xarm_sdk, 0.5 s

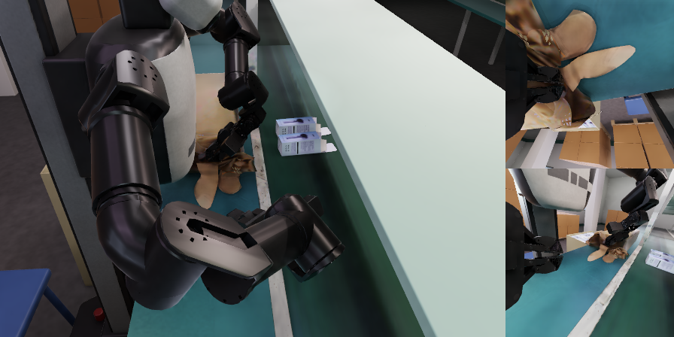R 175 -121 170, -42 78 -47, 39 -31 -87, 3. L 105 292 75, -61 25 -75, -70 26 66, 2. Camera 181 -809 818, 6 81 -58, 100 -7 0
right.set_servo_cartesian([175.1, -121.5, 169.6, -118.5, -10.0, 33.8])
right.set_gripper_position(31)
left.set_servo_cartesian([104.8, 292.2, 74.9, 138.6, 1.1, -111.2])
left.set_gripper_position(19)

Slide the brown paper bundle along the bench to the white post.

right.set_servo_cartesian([175.2, -121.3, 169.5, -118.5, -10.0, 33.8])
left.set_servo_cartesian([100.8, 310.7, 74.2, 137.5, 3.5, -109.3])
left.set_gripper_position(34)
